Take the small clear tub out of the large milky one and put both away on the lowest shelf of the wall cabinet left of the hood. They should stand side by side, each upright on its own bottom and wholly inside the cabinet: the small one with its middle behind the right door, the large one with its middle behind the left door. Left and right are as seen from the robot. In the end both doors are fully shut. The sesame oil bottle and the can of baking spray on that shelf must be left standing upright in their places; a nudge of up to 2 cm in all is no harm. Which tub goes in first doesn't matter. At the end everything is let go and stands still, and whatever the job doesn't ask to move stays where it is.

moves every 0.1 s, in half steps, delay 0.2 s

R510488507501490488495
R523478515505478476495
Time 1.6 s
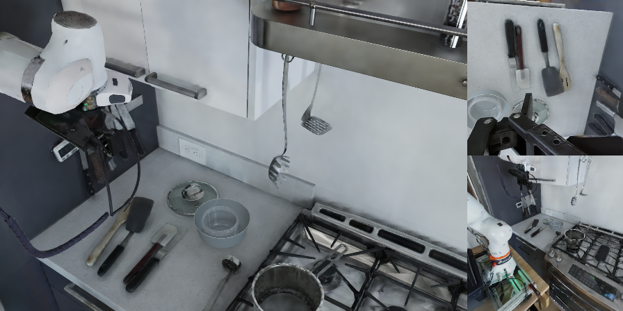C537 R418649453485597521415476547088e392591324

R531468520506468466492
R533462526506464460495
R536462528508462458492
R536462530508462458500
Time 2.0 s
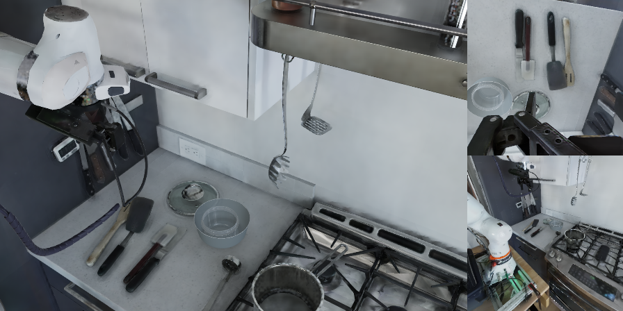C537 R421647454493597522409485539080e392591324

R536464530508460458493
R536464528506460458500
R535464526506460456492
R533464526506460456500
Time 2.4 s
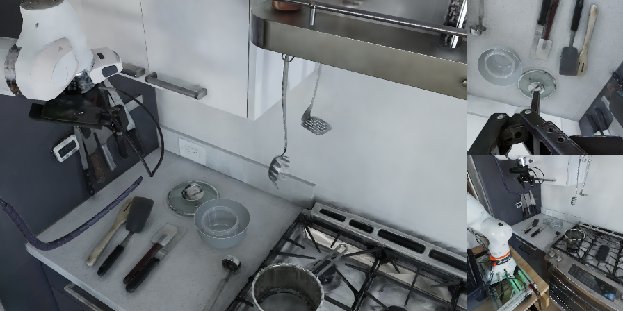C537 R426642457509596525402503521072e391591324

R531464524508462456492
R531462522508462456495
R531464518508460456493
R531466512508460456500
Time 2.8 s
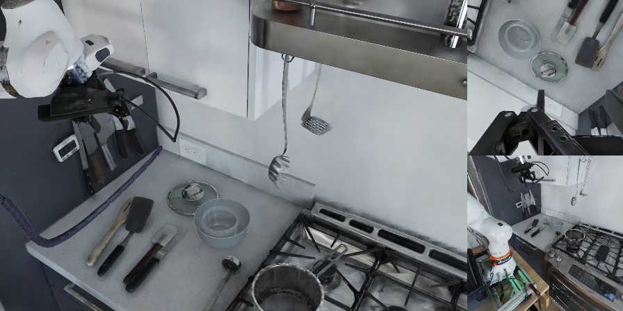C537 R431637462523592531403523503063e391591324

R531468510508460456493
R530468508506460456500
R530468508506460456493
R530468508508462456500
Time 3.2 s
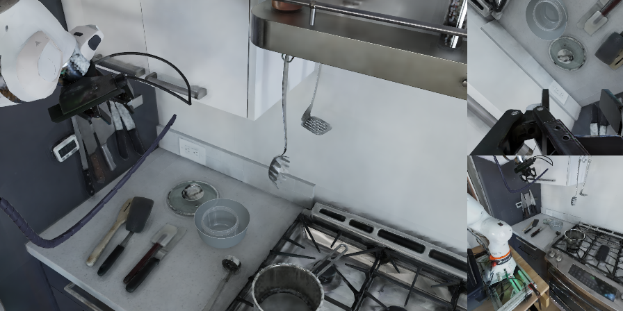C537 R436631466535585540411543487055e390592322

R530468508508462456492
R530468508508460456500
R530468508506460456492
R530466508506460456495
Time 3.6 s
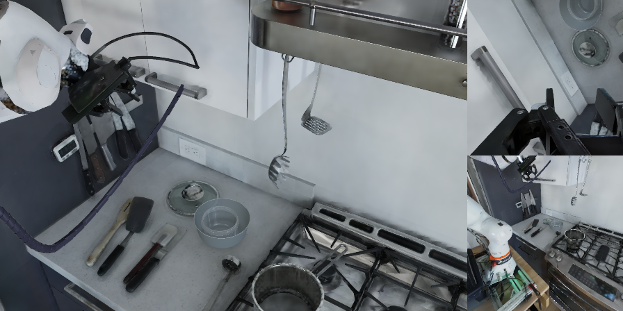C537 R440626469544575550426562473047e389593320

R530466508506462458492
R528466509506462458500
R529464511506460458492
R529464511506460456495
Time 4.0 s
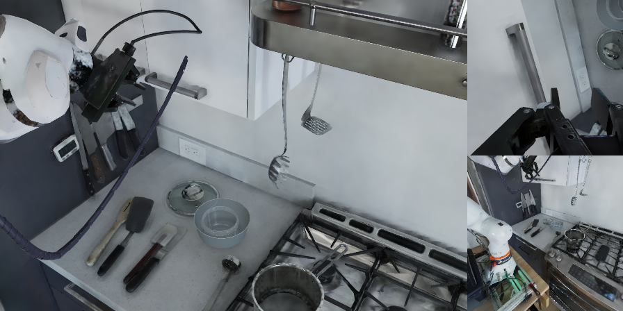C537 R445621472548563561447576463038e390593318

R520476505504472468500
R508488500503482480500
R498496496501490490500
R496496496500494494500
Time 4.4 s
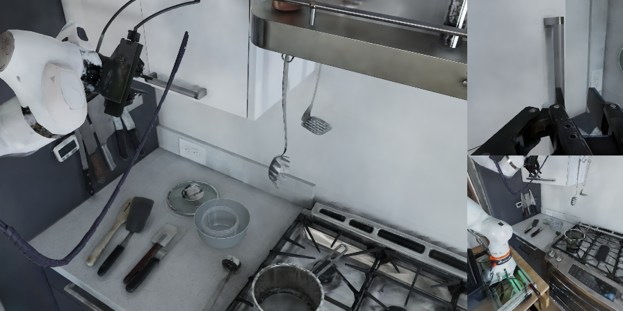C537 R450616475548552570468585459031e391593317

R496496494500496496500
R498496494
R500496494
R500498494
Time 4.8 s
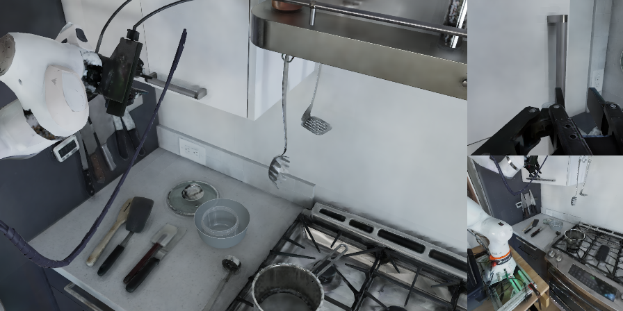C537 R450616475548551571471586458031e392593317

R500500494
hold
hold
hold
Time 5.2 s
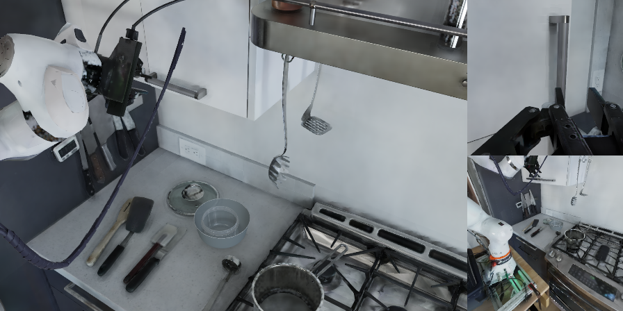C537 R450616474547551572472586458031e392593316

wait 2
R502512530
R501524558
R502534582
R507540600502502502508
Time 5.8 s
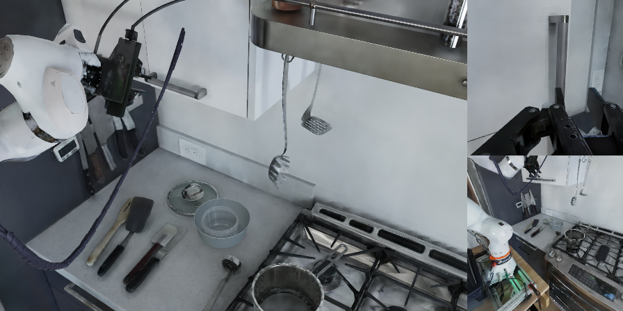C537 R449616474547550572473586458031e392593317

R514538609502504502508
R518532607502504504506
R523528597502504504500
R524520583504504504500
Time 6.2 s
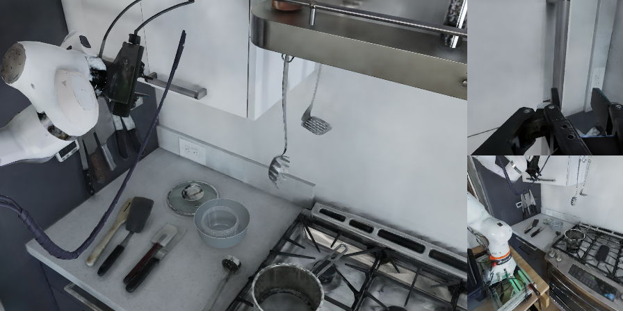C537 R449623485547551573475586456039e393591327

R526516569504506504500
R523510555504506506500
R520506547504506506500
R518504539504504504500
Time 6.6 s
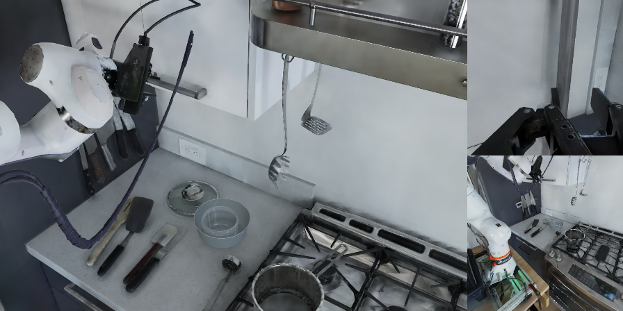C537 R451628494547551572475586455039e396589337

R518504535504504504500
R518504533504504504500
R516504533504506504500
R516504533506506504500
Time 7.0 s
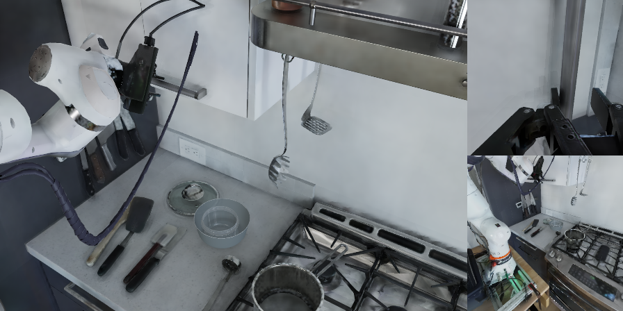C537 R453630498547551572475586455039e398589341

R514502529506506506500
R513500523504504506500
R511498519504504506500
R509494518504504504500
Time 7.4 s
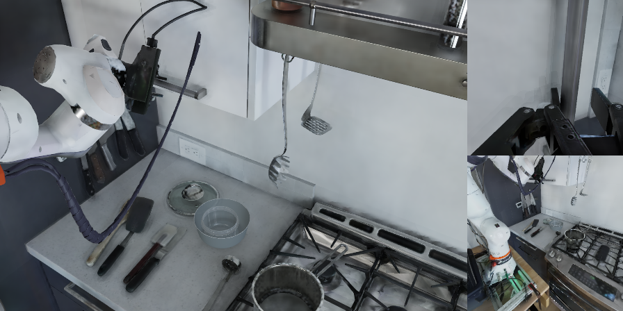C537 R454631500547551572475586456039e399589344

R509494516504504504500
R509494516504504504500
R507496514504504504500
R505498510
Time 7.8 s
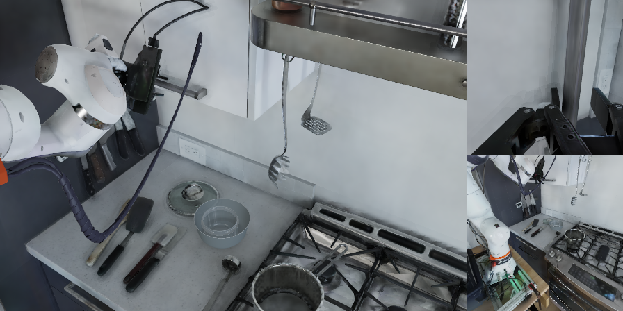C537 R454631501547550572474586457039e400589344

R500500500500500500500
hold
hold
hold
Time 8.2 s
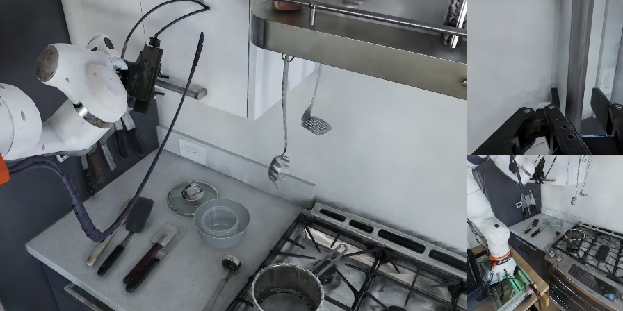C537 R455630501547550572473586458039e400589345

R505492490
R511484481500500500500
R511484481
R509486482
R505490484
R501494486
R499496486
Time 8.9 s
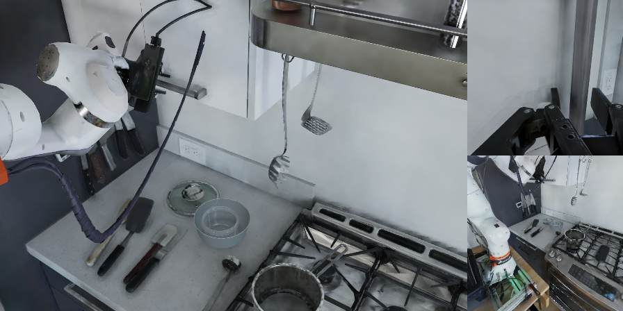C537 R456629501548550573473587458039e400589344

R499498488
R499498488
R497502488
R495504490
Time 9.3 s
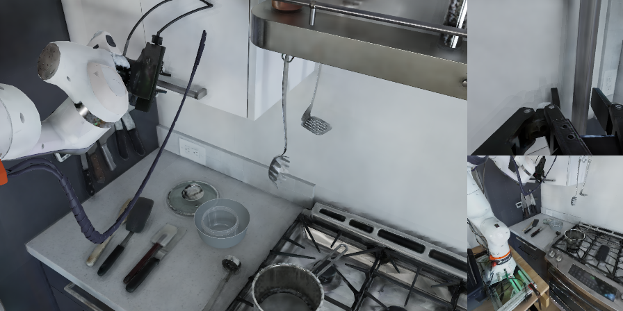C537 R456628500547550573473587458039e400589344

R494506494
R496504496
R498504498
hold
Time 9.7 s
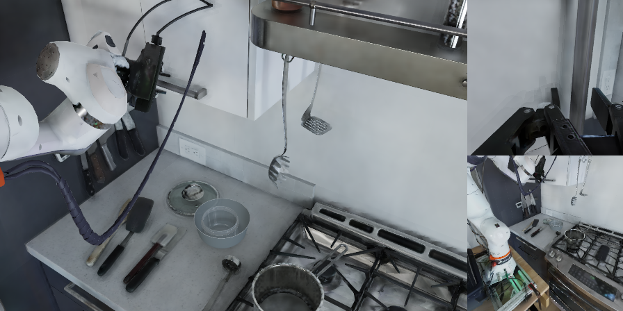C537 R456628499547550573473587458039e399589343

hold
hold
hold
R502498502500502500461
R502498502500502500461
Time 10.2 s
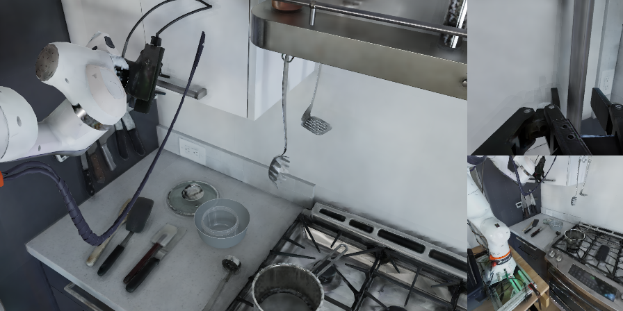C537 R456629499547550572473586458039e399589343

R502498502500502500464
R502498502500502500475
R502498502500502500483
R502498502500502500483
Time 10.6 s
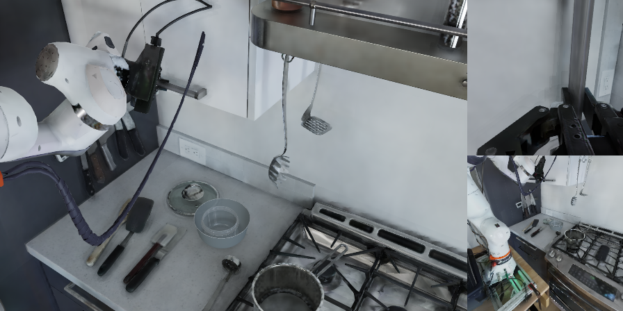C537 R456629499547550572473586458017e399589343

R502498502500502500483
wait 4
R491498474500494496490
R481498445498486492490
R474498429495482490490
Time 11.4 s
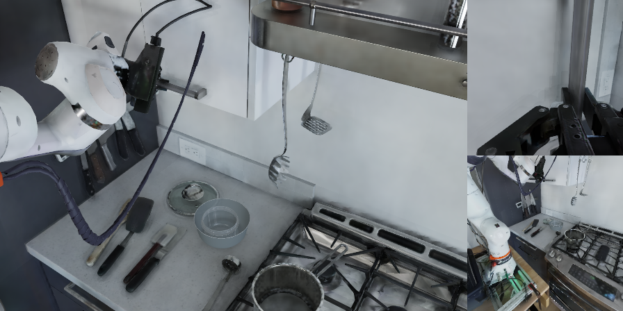C537 R456629499547550572473586457017e399589342

R471498405495476486490
R472498389495474484490
R476498391497474484490
R484498385497474484490
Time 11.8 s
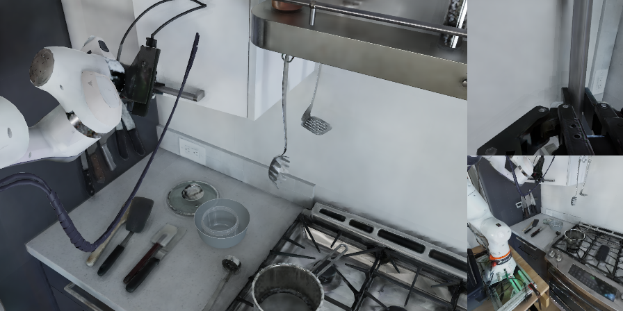C537 R453629492545551574479586454017e398589336

R490496382499472484490
R496496390499474486490
R504496388501472486490
R510496387503472484490
